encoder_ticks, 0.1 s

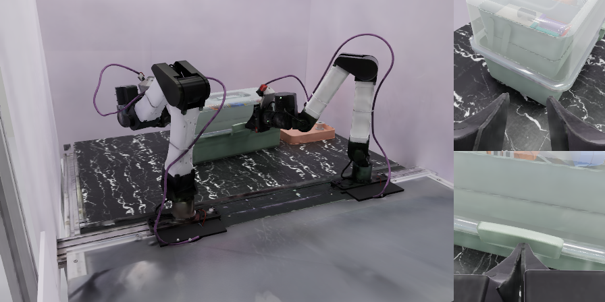R joints 47 91 30 56 26 3, 338 -49 139, 93 36 -9, 36 -93 -1, 0. L joints 20 77 35 33 72 8, 345 262 200, 62 -78 -5, -78 -62 0, 40. Camera -919 553 583, 86 -35 -37, -38 -93 0
2583,3079,2384,2683,2344,2085,0,2280,2924,2448,2425,2864,2140,40

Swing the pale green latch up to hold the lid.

2585,3094,2401,2681,2334,2077,0,2280,2924,2448,2425,2864,2140,40
